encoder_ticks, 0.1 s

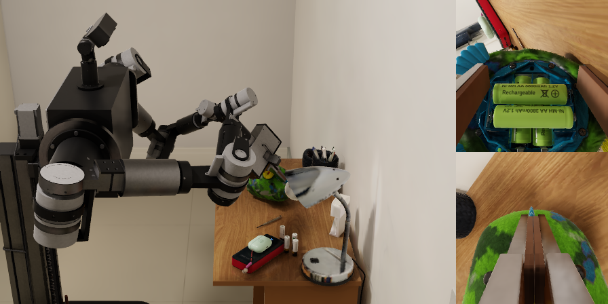R joints -11 111 19 -68 34 92 121, 532 92 99, 61 14 -78, -50 -70 -52, 0. L joints 60 65 -56 -114 -77 57 146, 428 187 48, 21 -92 -33, 34 38 -86, 56. Camera 376 -1780 1083, 0 90 -43, 100 0 0
1922,3316,2264,1270,2438,3100,3429,0,2734,2784,1408,753,1173,2701,3707,56

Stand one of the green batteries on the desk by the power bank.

1922,3316,2264,1270,2437,3100,3430,0,2727,2789,1411,760,1174,2701,3705,41
